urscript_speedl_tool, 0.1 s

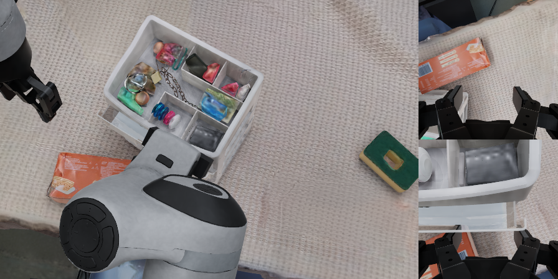R -38 711 177, 23 89 39, 86 1 -52, 65. L -267 604 263, -6 99 -11, -86 0 51, 62. Camera 854, 0 95 32, 100 0 0

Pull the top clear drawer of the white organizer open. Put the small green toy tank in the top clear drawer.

speedl(in_tool([0.067, 0.002, 0.033, 0.00, 0.00, 0.00]), a=5) # right
rq_move(105) # right
speedl(in_tool([0.005, 0.044, -0.012, 0.00, 0.00, 0.00]), a=5) # left
rq_move(70) # left
